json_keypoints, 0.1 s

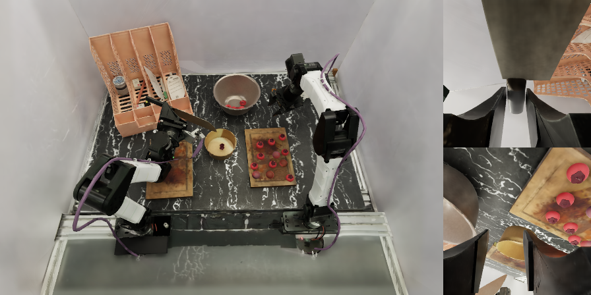R 421 -208 146, 22 12 -97, -88 -40 -25, 42. L 380 208 224, 99 -16 4, 9 30 -95, 22. Camera -203 23 971, 48 -1 -88, -4 -100 -1
{"right": {"points": [394.6, -222.5, 262.4, 448.1, -195.9, 153.8, 393.3, -220.7, 138.5]}, "left": {"points": [261.3, 227.3, 219.1, 381.6, 214.5, 204.7, 377.8, 202.0, 244.1]}}

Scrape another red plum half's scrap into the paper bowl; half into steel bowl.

{"right": {"points": [370.6, -248.2, 258.1, 416.1, -224.5, 145.2, 361.1, -253.2, 134.5]}, "left": {"points": [261.4, 227.4, 219.2, 380.6, 211.3, 214.9, 378.8, 205.2, 233.8]}}
